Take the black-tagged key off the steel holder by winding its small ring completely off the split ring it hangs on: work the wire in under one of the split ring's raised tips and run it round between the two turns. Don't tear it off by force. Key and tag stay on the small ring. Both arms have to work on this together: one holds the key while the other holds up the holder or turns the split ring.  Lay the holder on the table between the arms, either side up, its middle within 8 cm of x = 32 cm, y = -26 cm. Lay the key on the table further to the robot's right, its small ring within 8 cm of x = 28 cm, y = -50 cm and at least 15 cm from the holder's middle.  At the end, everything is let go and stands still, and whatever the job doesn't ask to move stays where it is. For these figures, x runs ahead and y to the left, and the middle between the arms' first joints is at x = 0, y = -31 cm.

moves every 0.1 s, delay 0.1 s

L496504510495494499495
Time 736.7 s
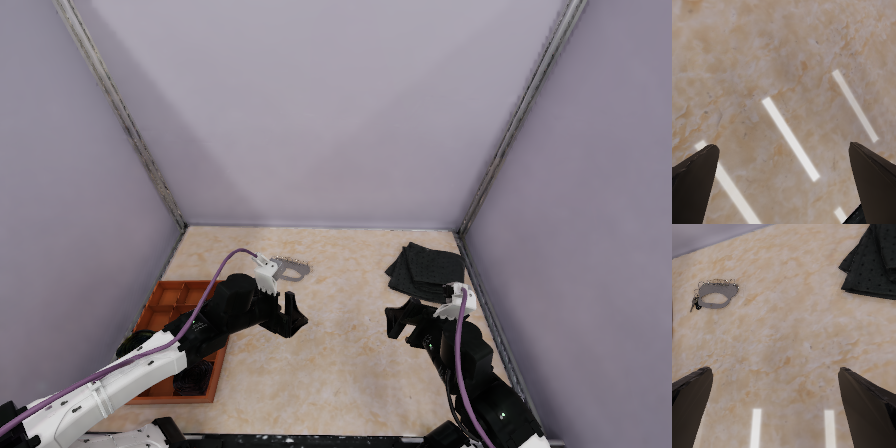C545 R544652324485529594591541502093 L477670333564552557577464447092

L492509520491487498495
L490512529486482497492
L489509534485479496495
L491501535486478494491
L492497535488477494494
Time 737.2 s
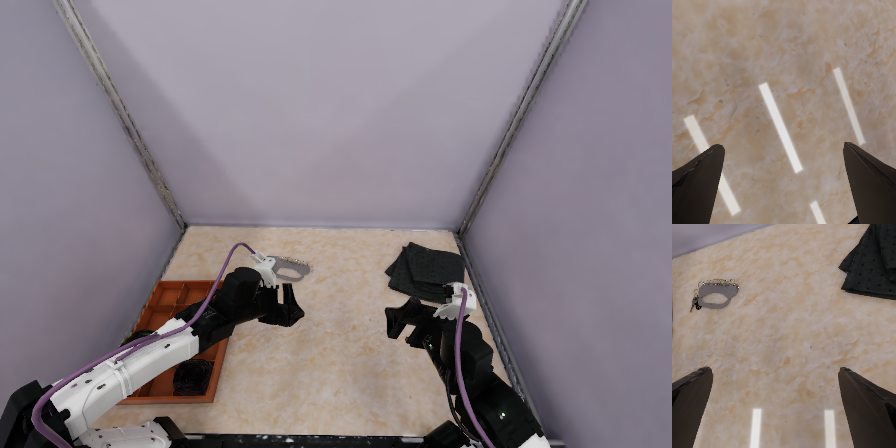C545 R544652324485529594591541502093 L473678342552562559585457470083

L491499535487477494491
L492502534486477495495
L490504534486477495491
L489505534486477495494
L489505533486477495491
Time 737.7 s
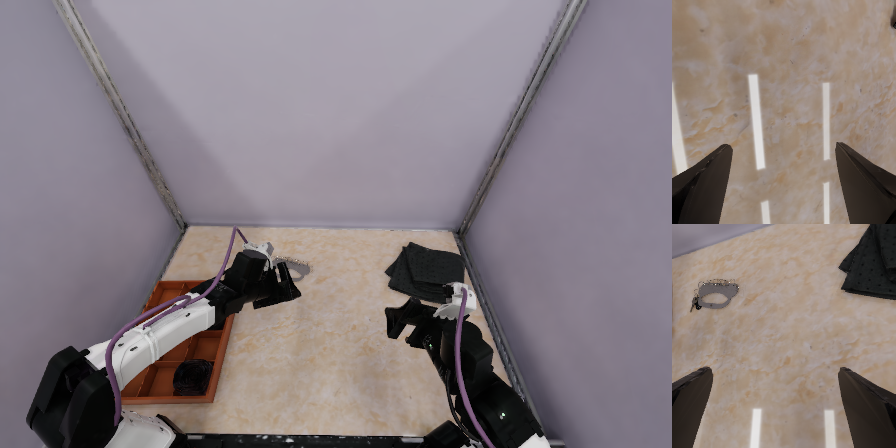C545 R544652324485529594591541502093 L469683354539571559587451502069

L489506533485477495495
L489506532485477495491
L488507532485476496494
L489508530484477496491
L489509529484477497495
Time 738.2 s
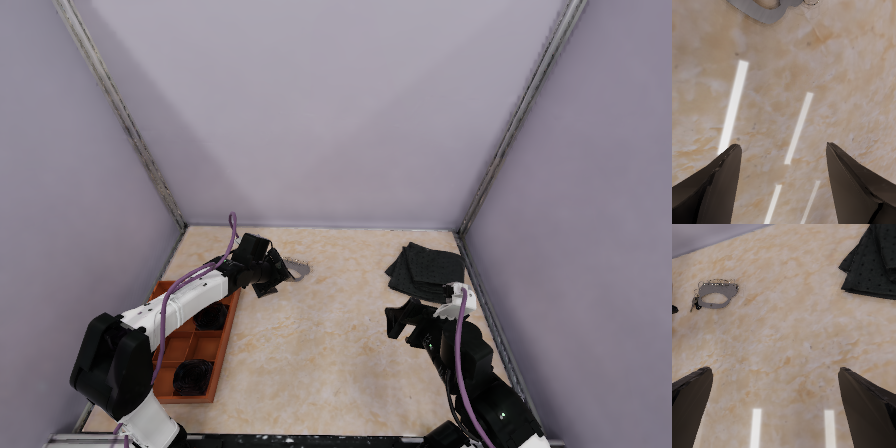C545 R544652324485529594591541502093 L465688367526580554579450536058

L488510529484477497492
L487511527483476497495
L486512526483476497491
L486513525483476497494
L486514523482476498491
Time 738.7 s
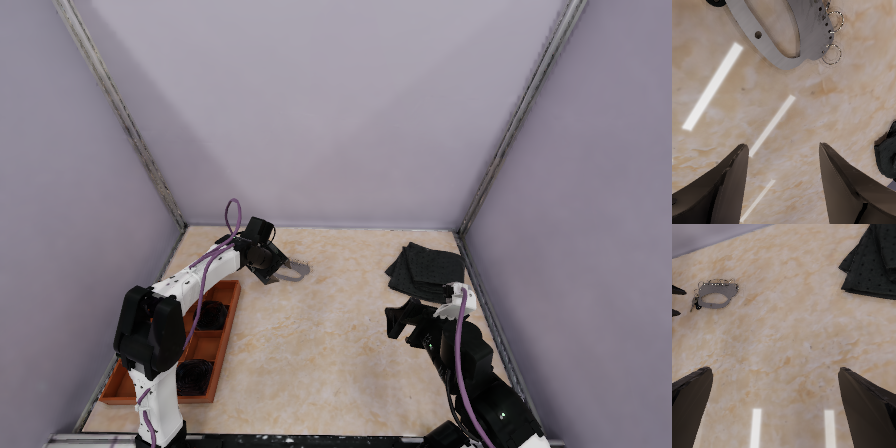C545 R544652324485529594591541502093 L461693379518588545565455561047

L486515522482477498495
L490510512486483499500
L490511508486484499494
L491510504487486499494
L493508509488486499500
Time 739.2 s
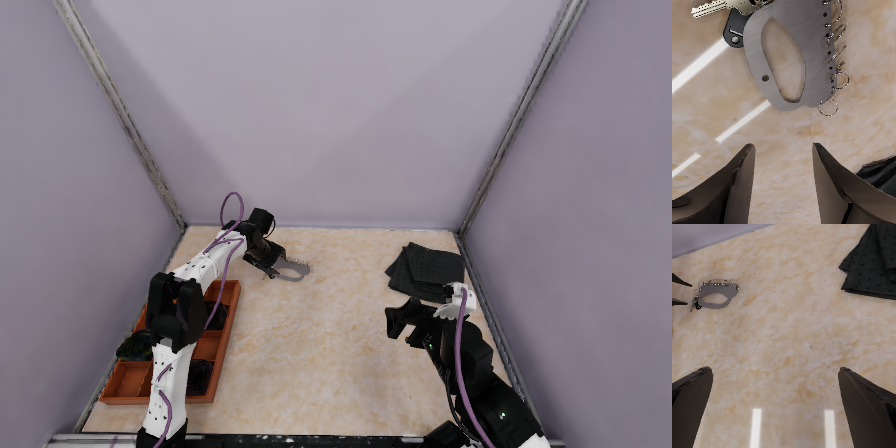C545 R544652324485529594591541502093 L457698389511594532546466582036

L495507504490489499500
L495508499490491500495
L496506496490492500495
L496505499492492499500
L498506499492493499500
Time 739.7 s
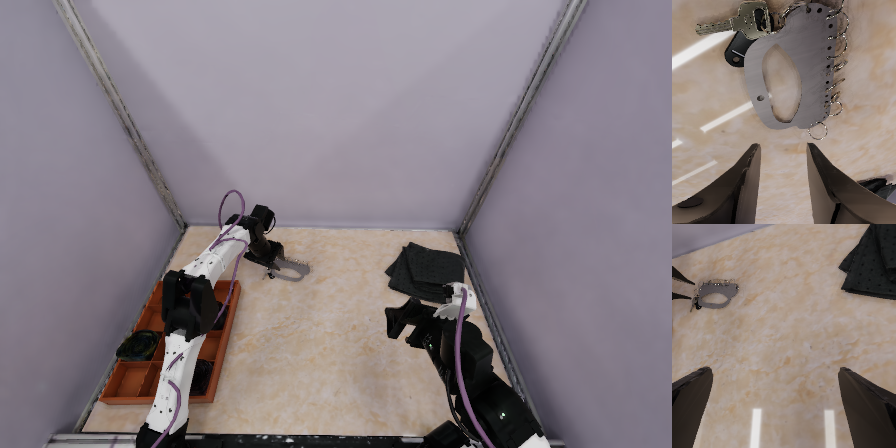C545 R544652324485529594591541502093 L456702393509596526536472589031

L497507497492493499500
L498506499492493499500
L498505498493494499500
L499503496494496499500
L499502492494497499500
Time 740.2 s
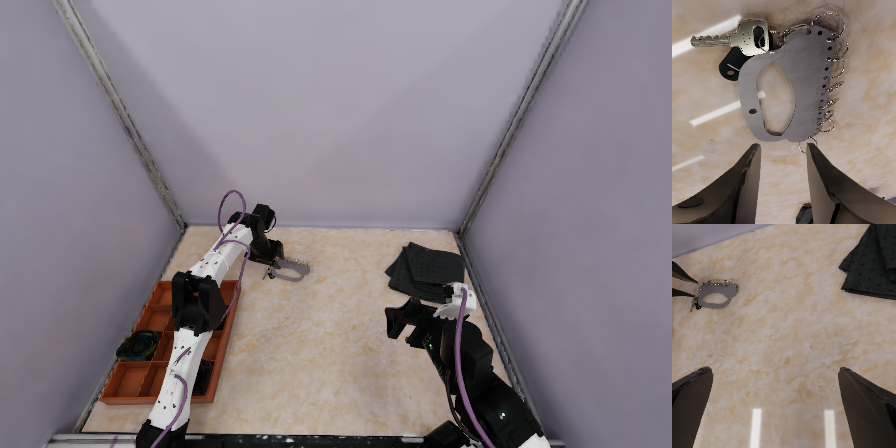C545 R544652324485529594591541502093 L455705395507597522528477593031

L500499492495499499500
L501497494497499499500
L501498495
L501499494
L501499495
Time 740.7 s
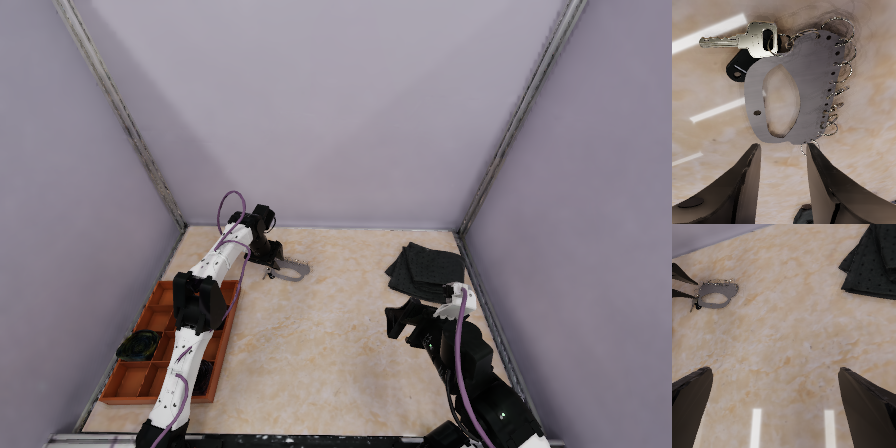C545 R544652324485529594591541502093 L454705394507598520527479594031

L501499496
L500498498
hold
L500498501
L501498501
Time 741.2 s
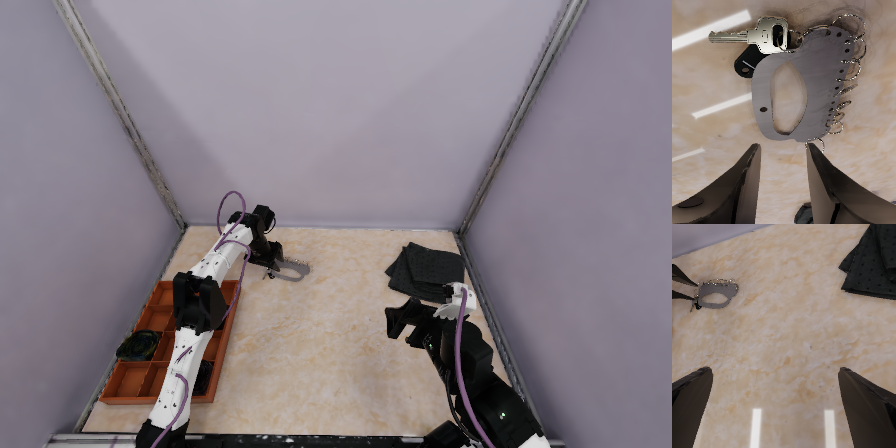C545 R544652324485529594591541502093 L454705393507598518527481594031

L500499501
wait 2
L504507497498500501500
L508514494496500502500
L512521491494501502500
L515526490493501502500
L515522490494502502500
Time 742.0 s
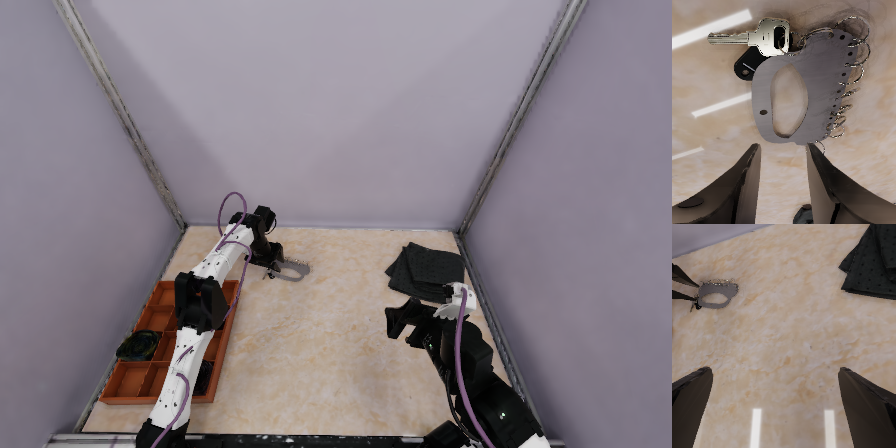C545 R544652324485529594591541502093 L455708393507599515526484595031

L512519492495501502500
L509515494496501502500
L507514496497501502500
L507514495497501502500
L506515494497501502500
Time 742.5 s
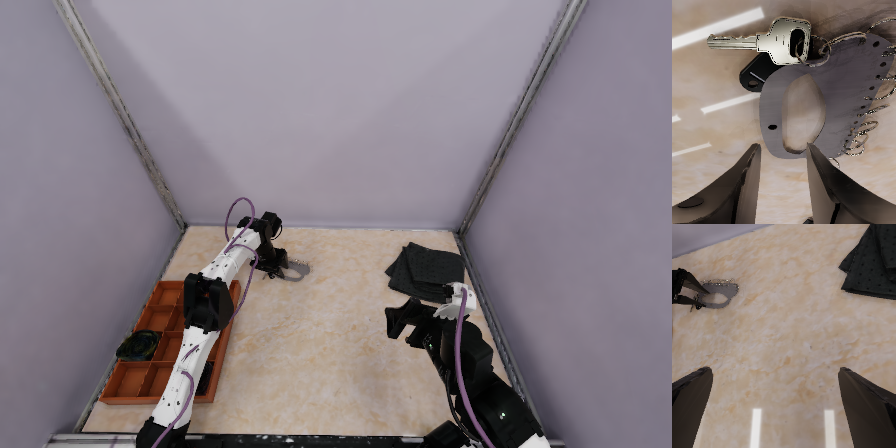C545 R544652324485529594591541502093 L458714392506599511526488596031

L506514495498501502500
L506514495
L505516495
L505516495
L506511498
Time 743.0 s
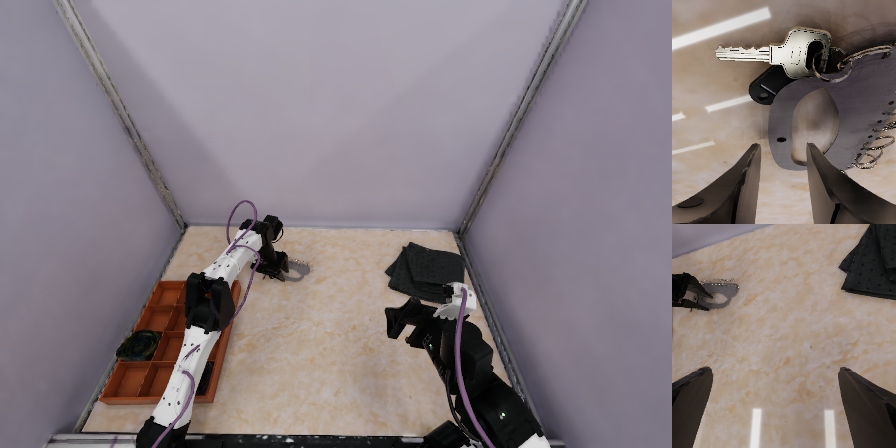C545 R544652324485529594591541502093 L458717390505600508526491596031

L506507499
L506504500
L506504499
L506504499
L505504499
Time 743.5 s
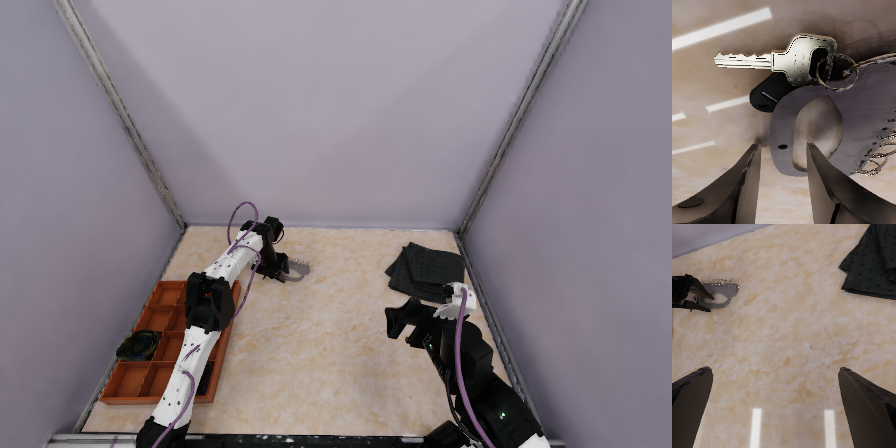C545 R544652324485529594591541502093 L458718390505600508526491596031

L502504498
L499504499
L497504499
L497504499
L497502499499500501493
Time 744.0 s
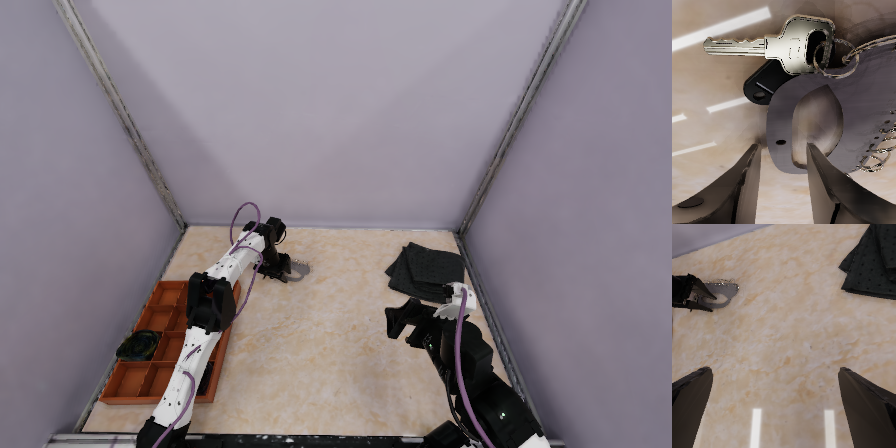C545 R544652324485529594591541502093 L460718390505599509527490596031

L497501499499500501493
L498501499499500501490
L497501499499500501494
L498501500
L498501501
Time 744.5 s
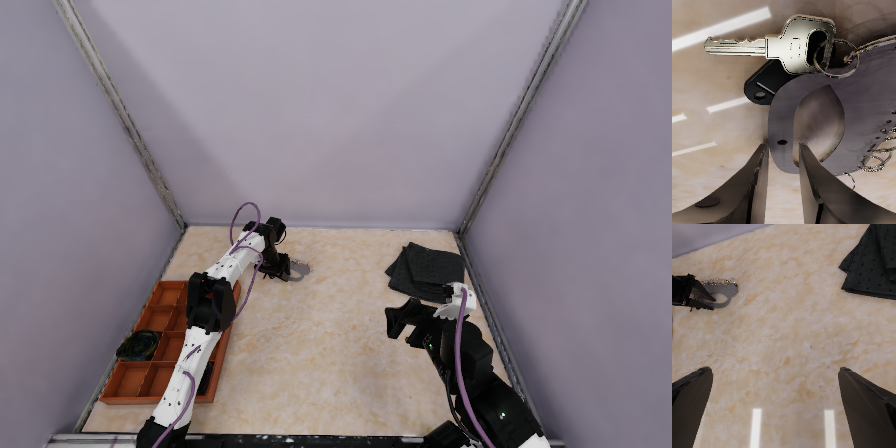C545 R544652324485529594591541502093 L460718390505599509527490596019

L498501501
L498500500
L498500499
L498501499
L498500499
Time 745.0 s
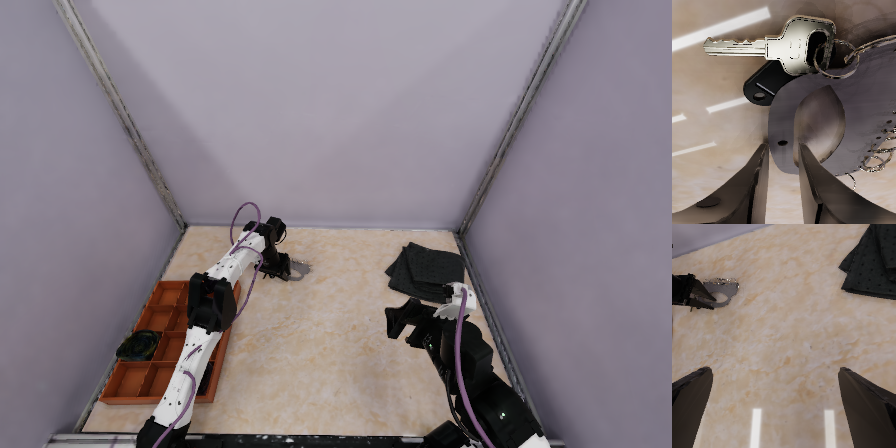C545 R544652324485529594591541502093 L460718390505599509527490596019

L498500499
L498500499
L498500499500500500492
L499500499500500500492
L499501500500500500495
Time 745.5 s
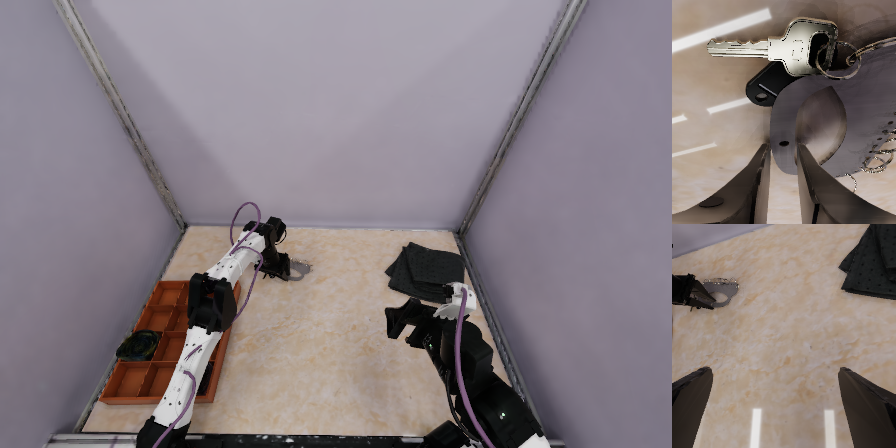C545 R544652324485529594591541502093 L460718390505600509527490596017

L499500499
L499501499500500500495
L499501499500500500505
L499501499500500500490
hold
hold
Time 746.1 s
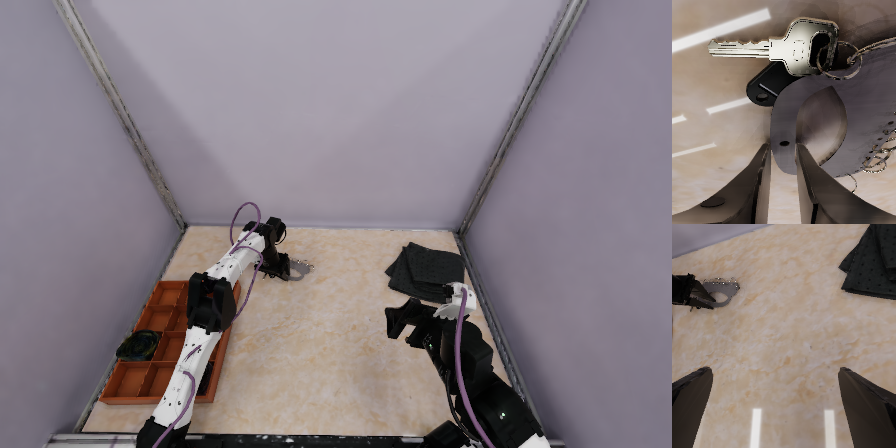C545 R544652324485529594591541502093 L459718390505599509527490596016

hold
hold
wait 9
R496497501502496500500 L503488492501500499490
R493493501503492500500 L506475485502501497490
R490490502505488500500 L509464479503501495490
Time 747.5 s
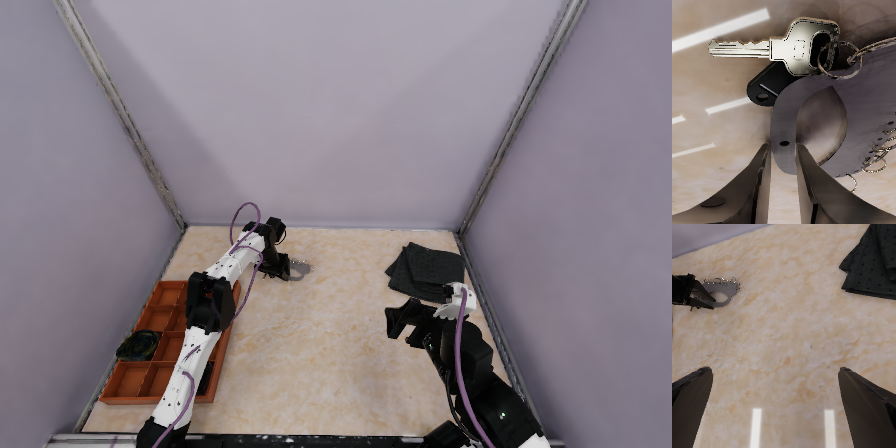C545 R544652324484530594591541503093 L459718389505600509527490596016

R489487503506486499492 L516453479508503491490
R486484504508485500492 L523444483514504486490
R484482504509484500494 L528438487519505482490
R483480504510483500495 L531434490522505479490
R483479504510483500495 L533437491522505478490
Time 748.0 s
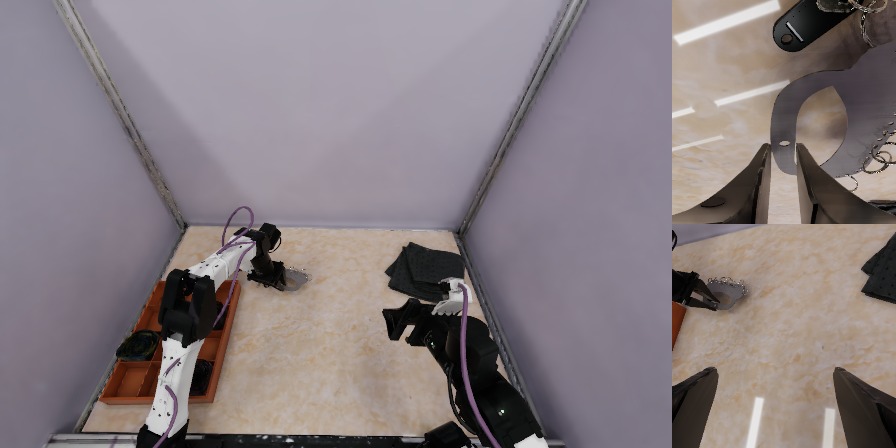C545 R541650325470527591590540518085 L459708374510599510529487595016

R483478503510483500500 L534441490521506477490
R483477503511483500495 L535444488520506477490
R484474502512483500500 L535444487520506477490
R485472502513483501500 L535443485520506477490
R484471502513483501495 L535441484521506476490
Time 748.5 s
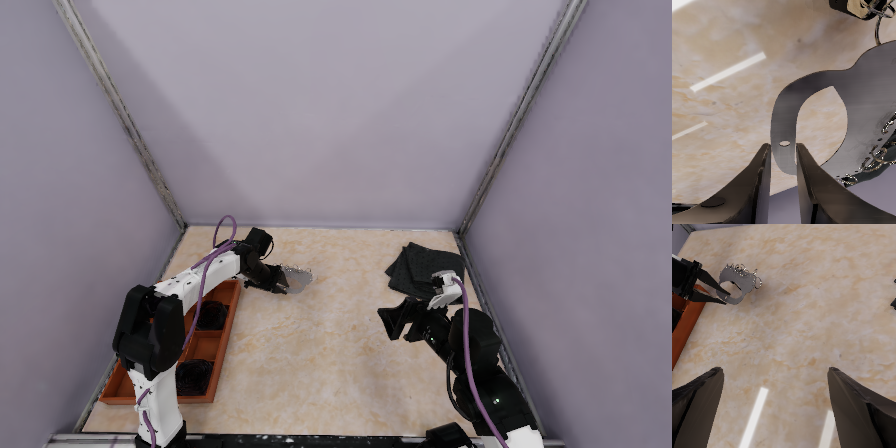C545 R536649326455524586585539534077 L465696363528593523530469590016

R484469502513482501500 L535439484521506476490
R484468501514482501500 L534440483520506476490
R485466501515483501500 L535440483520506476490
R484465500516483501500 L535440481520507476490
R484465499515483500500 L534441479520507476490
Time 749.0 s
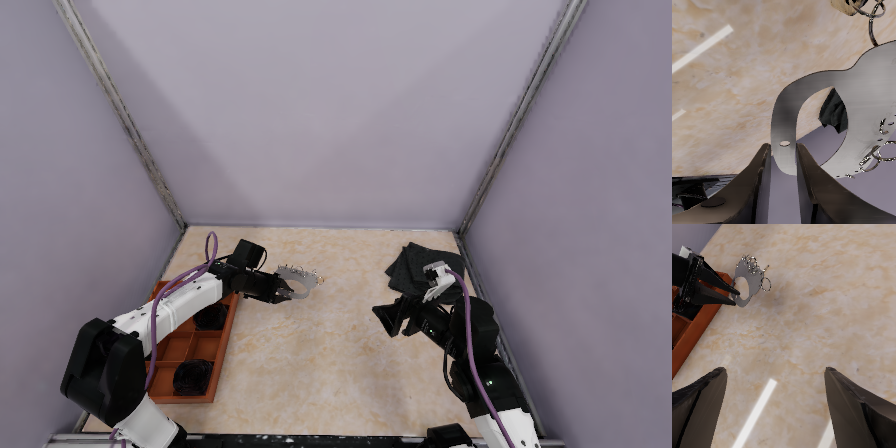C545 R532648328441521578578539548073 L471685353543583535526452584016

R485463499516483500492 L534439478520507476490
R486464500516484500492 L533438477520507475490
R487467499515484501494 L532438477520507475490
R487468499515484501495 L532437476520508475490
R487468499515484501495 L531436475520508475490
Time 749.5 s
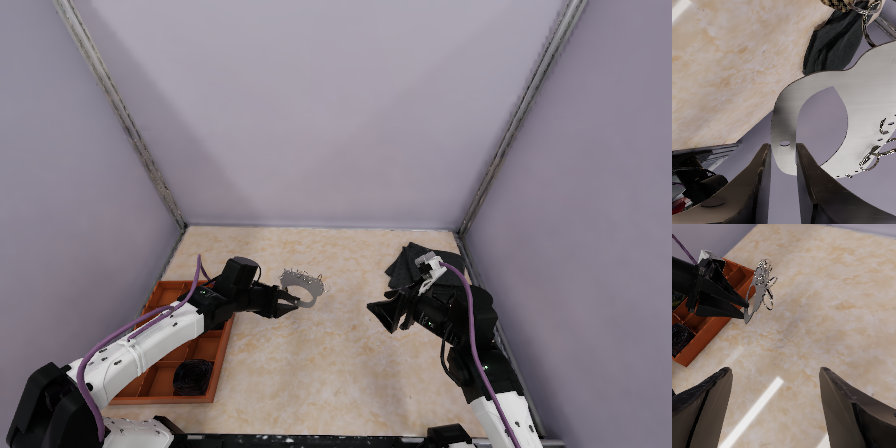C545 R526643329427515566566536566064 L478673340560567544519435573016

R487468499515484500500 L531436475519508476490
R487468498515484500495 L530434474519508475490
R488469498515484500500 L529433473520507475490
R488471498514484500500 L526434473520507476490
R488472498514484500495 L525433473520506476490
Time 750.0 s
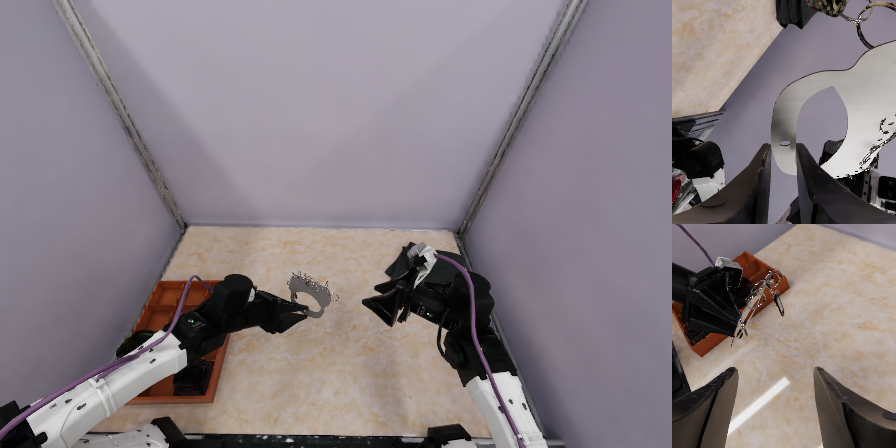C545 R522638329416509553553531579057 L486662327574548547511423562016

R488473498514484501495 L523430475520505476490
R488473497514484501500 L521430475520504476490
R487474496514484501500 L519428475520504475490
R487473496514484500500 L517427476520504475490
R487474496514484500500 L516426476520504475490
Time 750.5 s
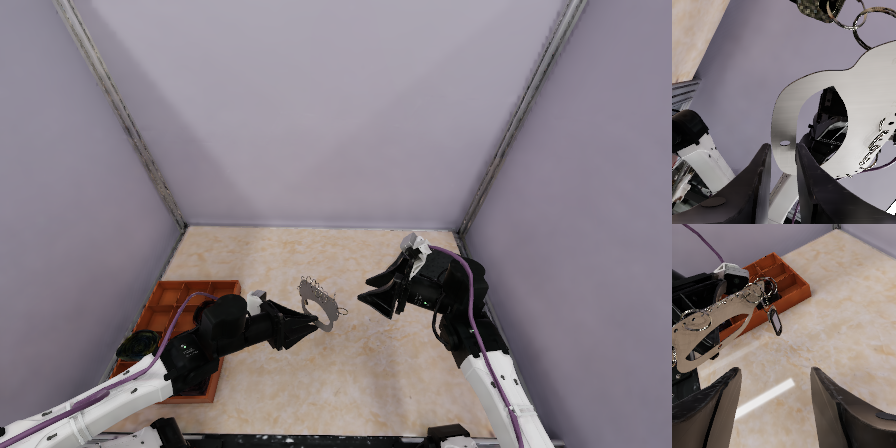C545 R518635331408505539539526588052 L493649316584528547500414550016

R485475495514484500492 L513422480520504474490
R484478493513483501492 L510419482519504474490
R485480493512484501494 L507419485518504474490
R489481494511487501500 L504427488516503478490
R487480494512485501495 L501428490514503481490
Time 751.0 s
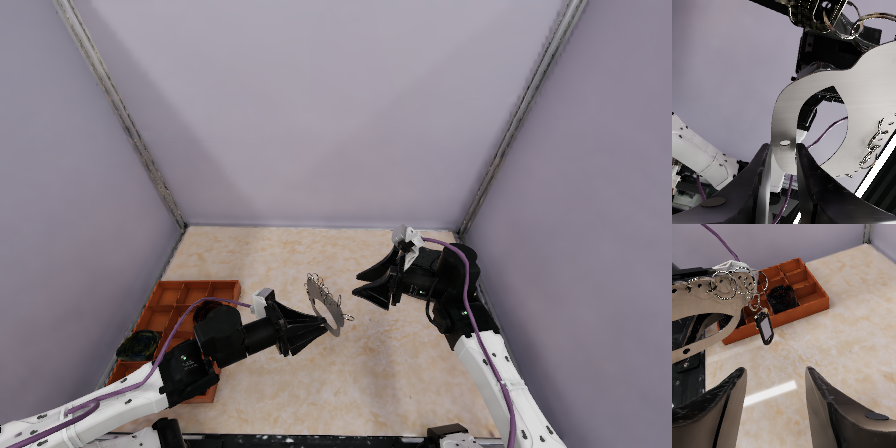C545 R514632331403503526526520594044 L498638311588510546490409540016

R485479493513483501495 L499428493512502483490
R486481493511485501500 L499431494511502485490
R486483493511485500495 L499437494510502486490
R487484493511486500500 L499448494508502489490
R486483493511485500500 L499455494507502490490
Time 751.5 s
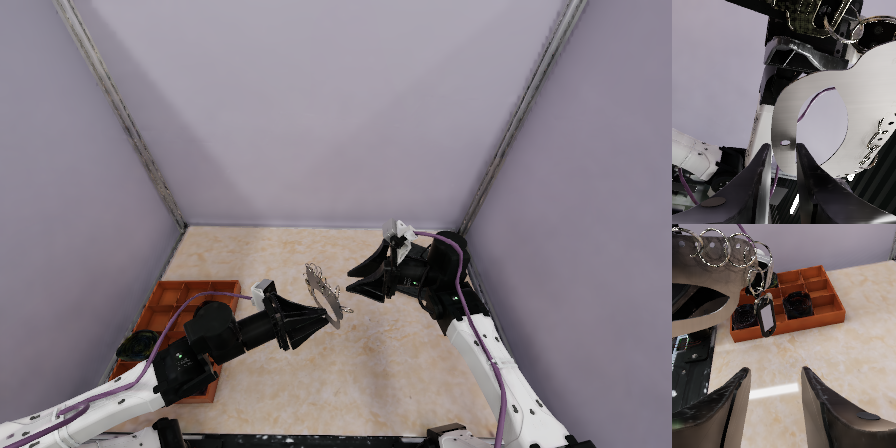C545 R509629331401501511511513599037 L498628310589501546483408535016

R490489493507488500500 L500458494506502491490
R491493492505489500500 L500459494507502491490
R491494492504490500500 L500460494506502491490
R490492492505489500500 L500460493507503491490
R489492492505488500500 L500460493507503490490
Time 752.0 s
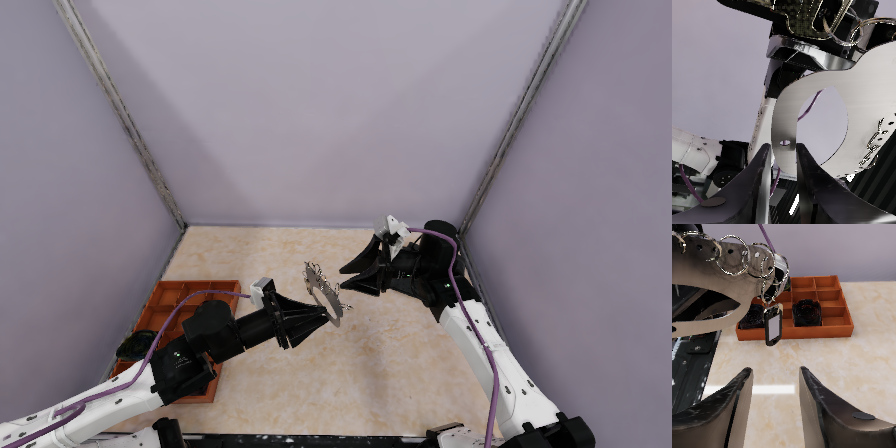C545 R505626331400501497497505600035 L498627311588502547483408535016

R492493493504490500500 L500460493507503490490
R494494492503493500500 L500460493507503490490
R497495492502495500500 L500460493507503490490
R498494493501496501500 L500462493507503491490
R499493493501497501500 L499471494505502492490
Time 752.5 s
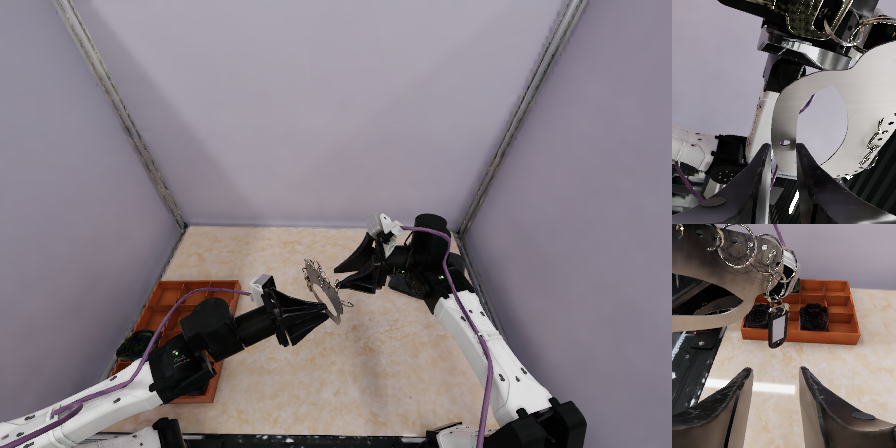C545 R503626331400501491491503600035 L498621310588497547480408533016

R499493494501497501500 L500482495504502495490
R499494495 L500493497502502497490
R499494496 L501499498
R499495497
R500496499 L500503500
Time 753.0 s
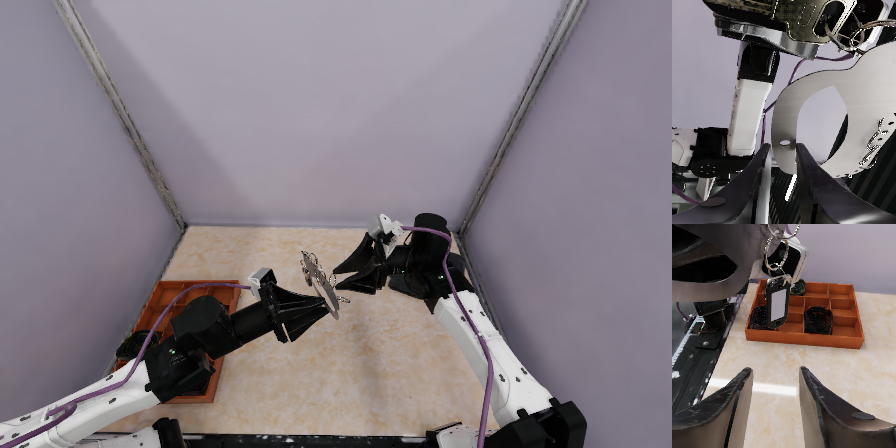C545 R503625329401500488488502599035 L498615309589490545475408530016

R500498500 L500504500
L500504501
L500504501
L500504501
L500504501
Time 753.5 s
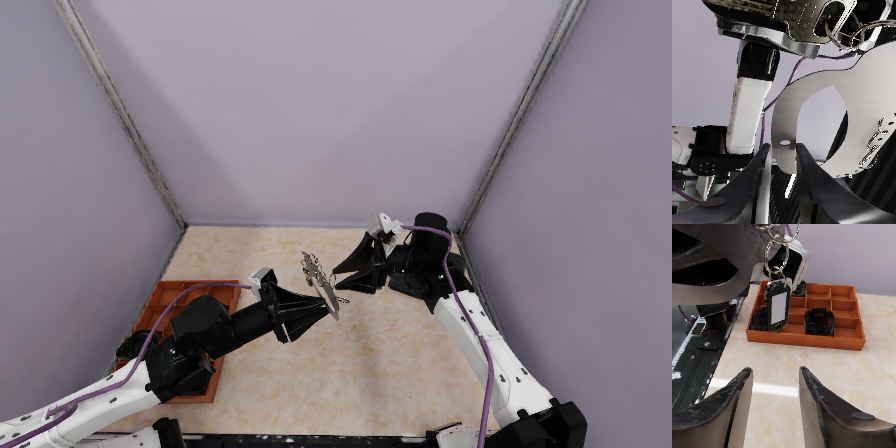C545 R502625329401500488488502599035 L498616309589490544475408530016

L500504501
L500504501
L500504501
L500504501
L500504501
L500503501
L500503501
L500503501
L500503501
L500503501
L500502501
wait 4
R490499499500500500490
R479498497500500500490
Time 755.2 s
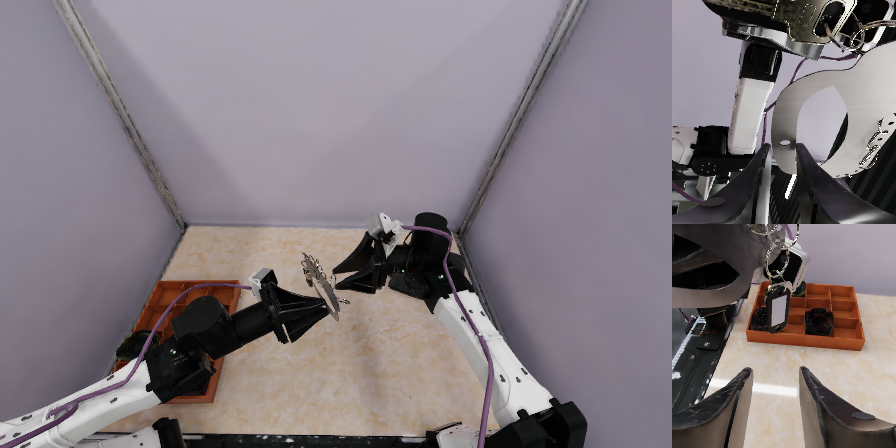C545 R502625329401500488488502599034 L498616309589491544475408530016

R472498496500500500486
R471499498500501500493
R476500503499503499495
R485502507498503499500
R487504508498503499500
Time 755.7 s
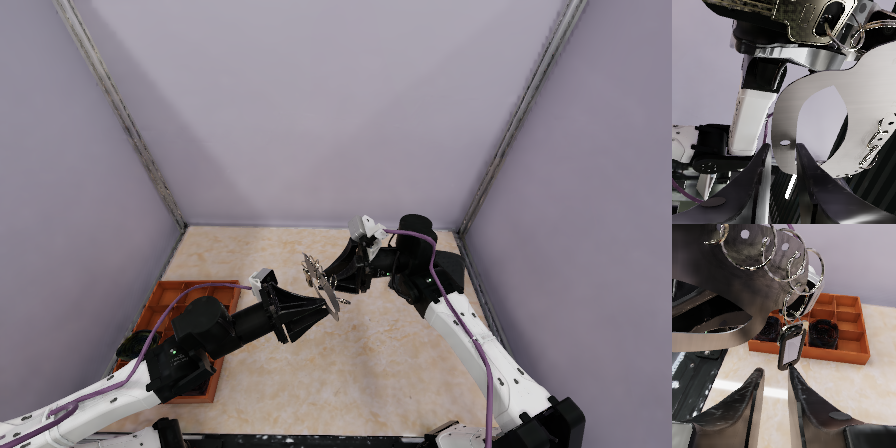C545 R493622326401500486486498599019 L498616309589491544476408530016

R488508507496502499500
R486509505496502499500
R486508505497501499500
R488508505497501499500
R489509506497501499500
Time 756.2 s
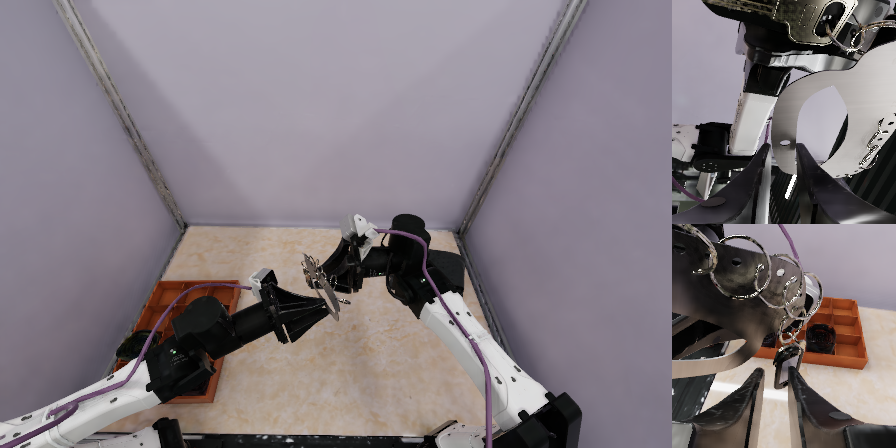C545 R490622326401500487487499599019 L498616309589491544476408530016

R488508506497501499500
R489506505
R491506505
R494505505
R495505505
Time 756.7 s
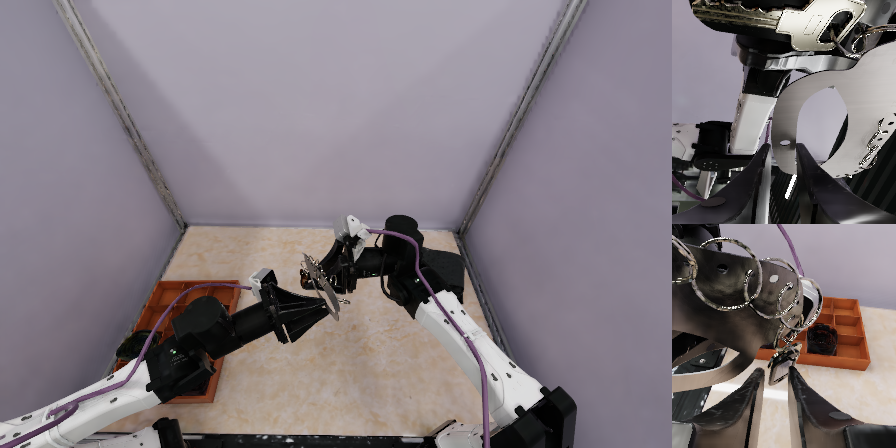C545 R488623326401500487487500599019 L498616309589491544476408530016

R496505505
R496505505
R496505504
R497503502
hold
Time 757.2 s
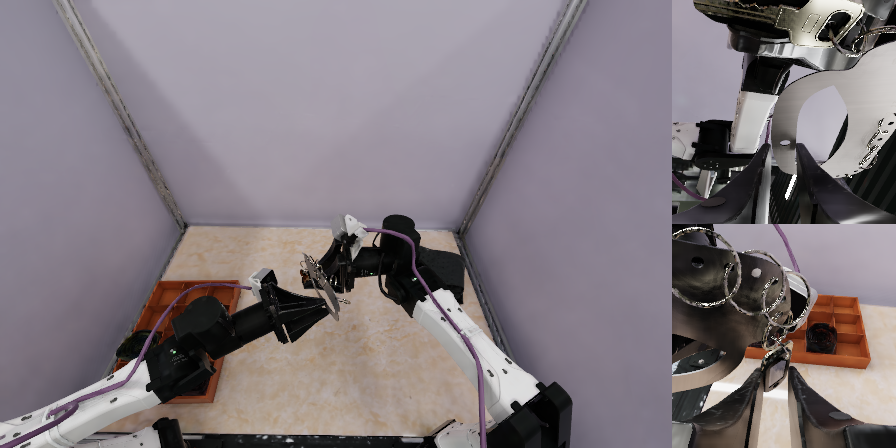C545 R487624327401501488488502599019 L498616309589491544476408530016

hold
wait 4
R501498498
R501496497
R501496497
R501496497
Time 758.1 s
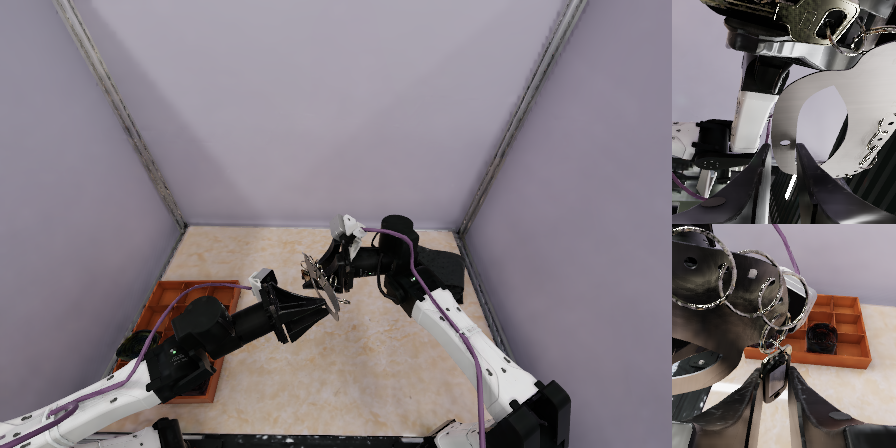C545 R486624327401501488488501599019 L498616309589491544476408530016

R501498497
R501499497
R501499497
R501499498500500500494
R501499498500500500494
R501499500500500500492
R501499501
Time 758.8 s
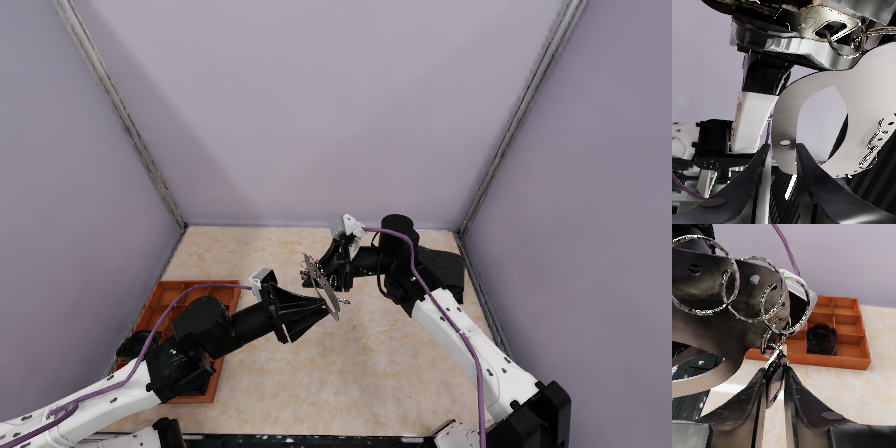C545 R486624327401501488488501599013 L498616309589491544476408530016

R501499501500500500488
R501499501500500500491
hold
hold
hold
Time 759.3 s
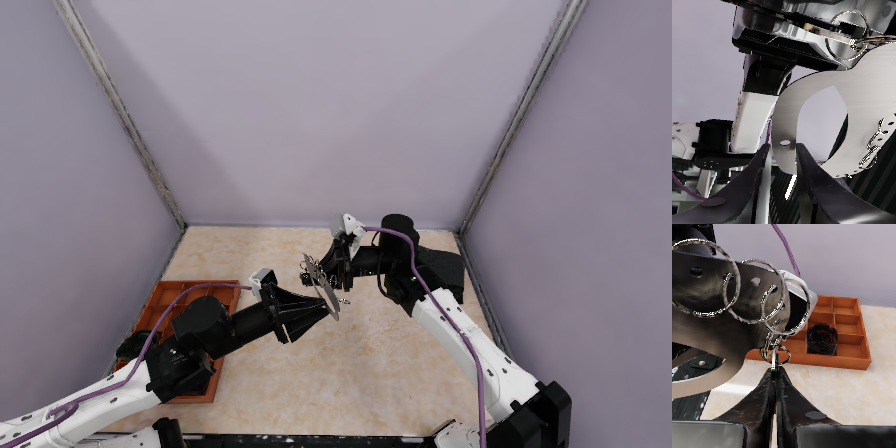C545 R486623327401501488488501599003 L498616309589491544476408530016

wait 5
R499501505507500501497 L496506502506500503490
R497502509514499501497 L493513504512500506490
R496501513520498502497 L493517505518500509490
R495501516523498503497 L494519502522501510490
R494502517524497503497 L497516499524503510490
R495501516525497503497 L498516498525504511490
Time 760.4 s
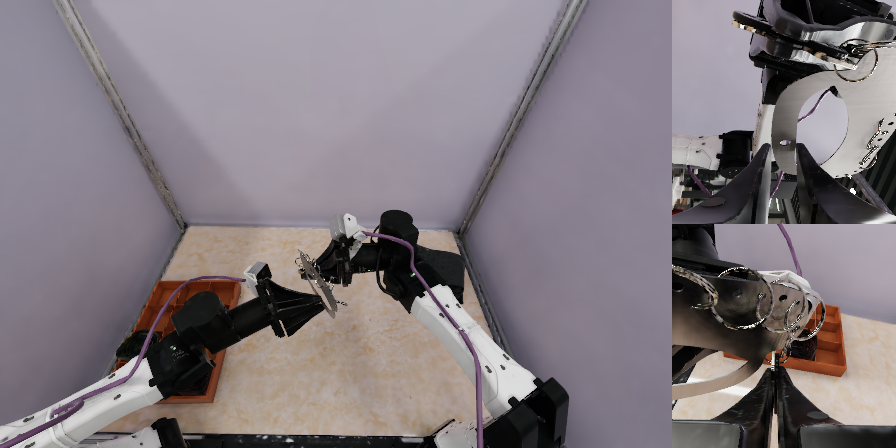C545 R485622329401501488488485598004 L496620313588492546482403518016

R495497515527497504497 L497514499526504511490
R496496514526496504497 L498515500526504511490
R496496513526496504497 L499517502525504512490
R496496513525496503497 L499518503525504512490
R497497512525497503497 L499518504525504512490
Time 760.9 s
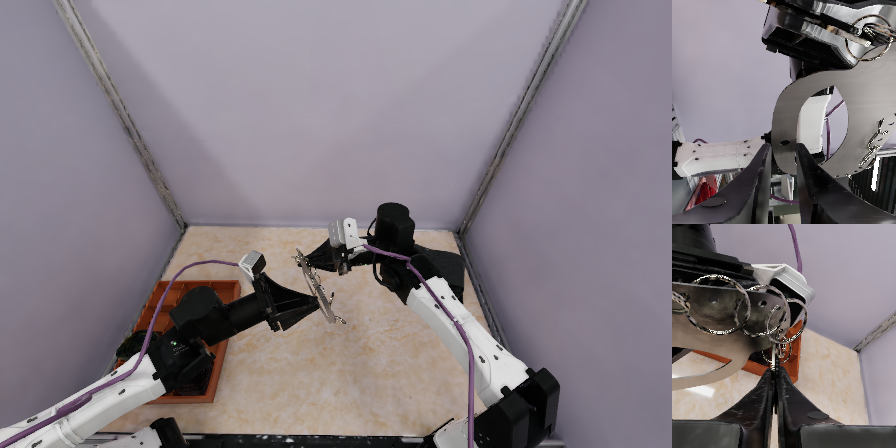C545 R483618334401500485487453587004 L493625316590491543495401489016

R498496511525497503497 L498516505525504512490
R498497510524496503497 L497514505525504512490
R498498510524496503497 L497513506525504512490
R498498509523496503497 L496510506526504512490
R499498507523497504497 L496508506526504511490
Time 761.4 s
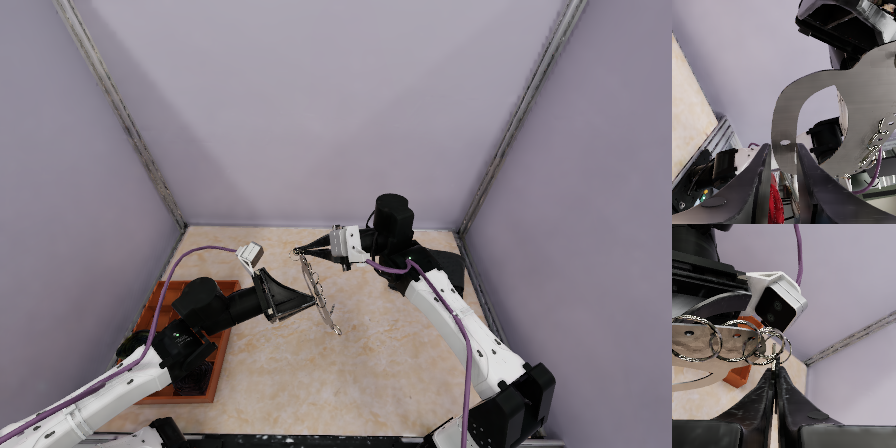C545 R483613337402500482488428569004 L491630321591494540509407465016

R499497505523497504497 L496504507527504511490
R500496504523496504497 L496500507527504510490
R500494503524496504497 L496497508527504510490
R500494503524496505497 L496494508528504510490
R501496503524497505497 L496494508527505511490
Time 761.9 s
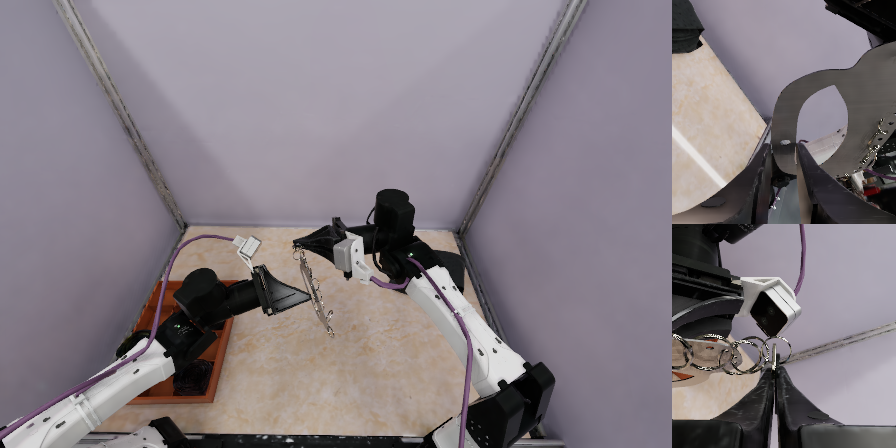C545 R483608337402500480490412547004 L489633325592496538520419445016

R501497502523497505497 L496496509526505511490
R502496500524497505497 L496496509525504512490
R502494498524497505497 L496497509525504512490
R503494496524496505497 L495497509525504512490
R504494495524496505497 L495497509524504512490
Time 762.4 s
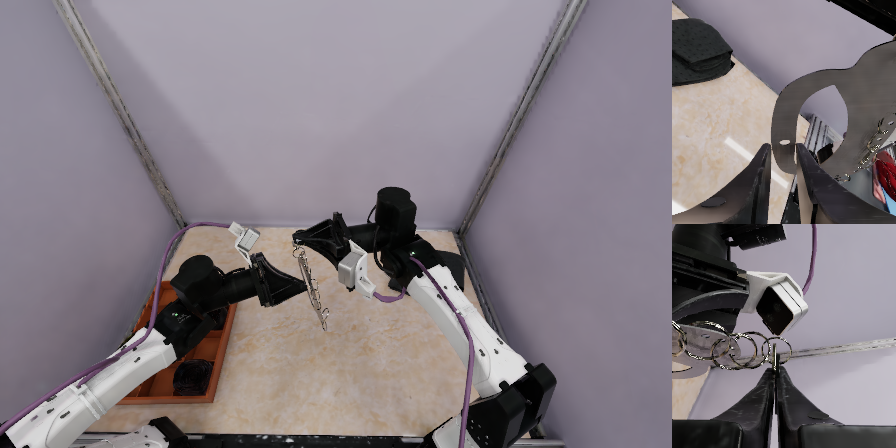C545 R483605336402500478496402520004 L487632331593497536527441424016

R503498496517497504497 L497498505518503509490
R503499496516497504497 L498498504516503509490
R503499495514497503497 L499498503514503508490
R504499494515497504497 L498498504514503509490
R505499493515497503497 L497498505514503509490
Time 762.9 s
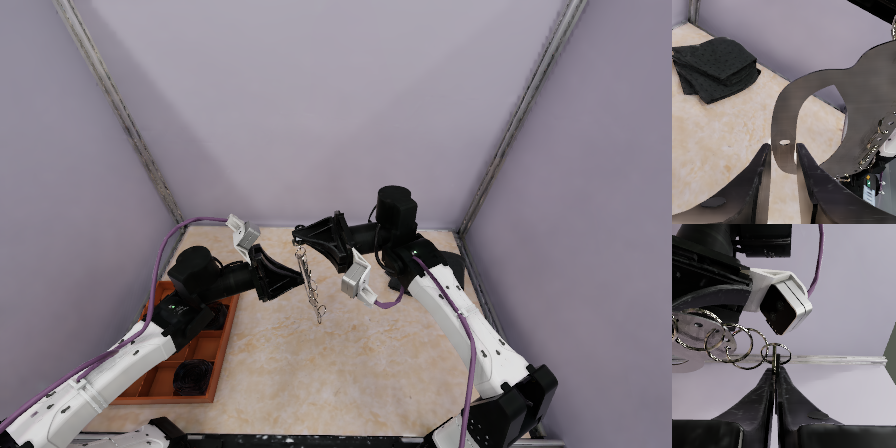C545 R483602335403500475501400496004 L485630334594498534531463412016

R505498492515498504497 L497497505514503508490
R506497491515498504497 L497497505514503508490
R506497491512498503497 L499498503511503507490
R505499492508498502497 L500499500507503505490
R504502494504498501497 L501502498503503504490
